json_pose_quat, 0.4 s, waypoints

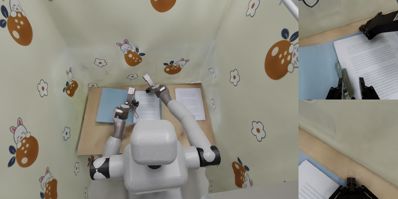R 694 -31 11, 61 28 -74, 47 -88 6, 0. L 545 86 65, 67 -29 -69, -40 -92 0, 33. Camera -147 18 1212, 52 -3 -85, -11 -99 -3
{"right": {"position": [0.694, -0.031, 0.011], "rotation": [0.062, -0.901, -0.237, -0.357], "gripper": 0.000}, "left": {"position": [0.545, 0.086, 0.065], "rotation": [0.082, 0.899, -0.189, 0.387], "gripper": 0.033}}

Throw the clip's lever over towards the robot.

{"right": {"position": [0.692, -0.032, 0.008], "rotation": [0.061, -0.903, -0.236, -0.352]}, "left": {"position": [0.581, 0.091, 0.067], "rotation": [0.054, 0.913, -0.120, 0.387], "gripper": 0.031}}
